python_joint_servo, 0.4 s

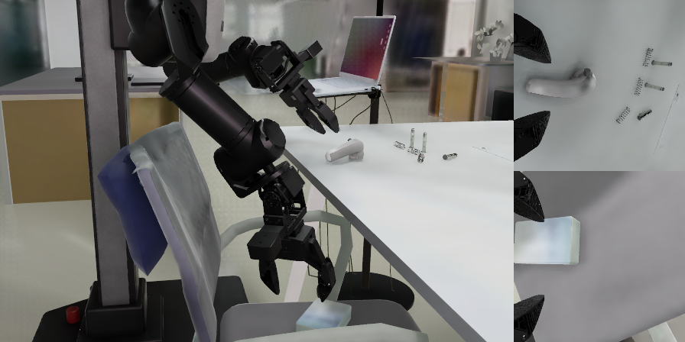R joints 19 -44 18 -80 -172 -19 -30, 201 -423 -188, 18 14 -97, -81 59 -7, 92. L joints 0 8 -46 -115 56 23 76, 374 -24 82, 66 1 -75, 24 -95 20, 63. Camera -51 -1402 333, 16 96 -24, 99 -16 0
right.servo_j([0.329, -0.776, 0.315, -1.389, -3.003, -0.335, -0.517])
right.gripper.move(0.092)
left.servo_j([0.008, 0.144, -0.799, -2.002, 0.980, 0.402, 1.320])
left.gripper.move(0.063)

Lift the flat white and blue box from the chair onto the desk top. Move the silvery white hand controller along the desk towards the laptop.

right.servo_j([0.261, -0.712, 0.287, -1.288, -2.938, -0.294, -0.564])
left.servo_j([0.000, 0.152, -0.807, -2.000, 0.992, 0.392, 1.327])
left.gripper.move(0.064)
